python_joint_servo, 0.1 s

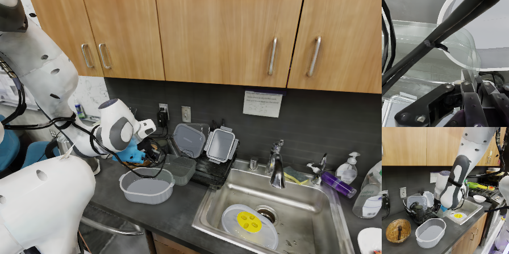R joints 77 22 -56 -153 10 179 15, 478 85 303, 33 -18 -93, 3 98 -18, 7. Camera -53 -329 820, 81 36 -47, 38 -92 -5
arm.servo_j([1.339, 0.383, -0.976, -2.668, 0.176, 3.130, 0.254])
arm.gripper.move(0.007)

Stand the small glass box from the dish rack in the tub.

arm.servo_j([1.441, 0.387, -0.998, -2.706, 0.184, 3.195, 0.298])
arm.gripper.move(0.000)
